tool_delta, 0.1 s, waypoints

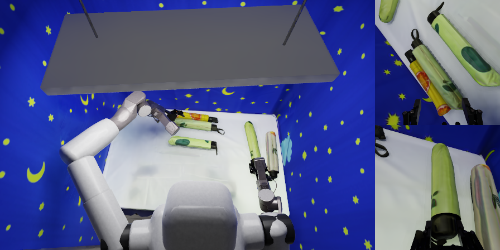R 367 1110 368, 8 52 85, 97 -23 4, 42. L -56 966 545, 54 83 14, -65 51 -56, 70. Camera 1142, -1 88 47, 100 1 0

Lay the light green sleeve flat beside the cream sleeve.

R497496503506500508483 L500499500500500500501
